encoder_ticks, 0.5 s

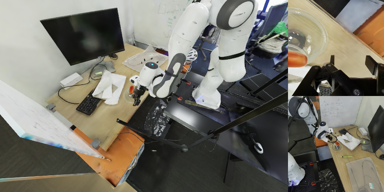R joints 33 22 9 -141 10 184 -9, 419 376 108, 23 27 -94, -64 77 6, 68. Camera 119 695 801, 31 -48 -82, -83 -55 0
2428,2293,2152,442,2158,4136,1944,68

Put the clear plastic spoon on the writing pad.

2870,2567,1891,555,2272,4188,2217,48
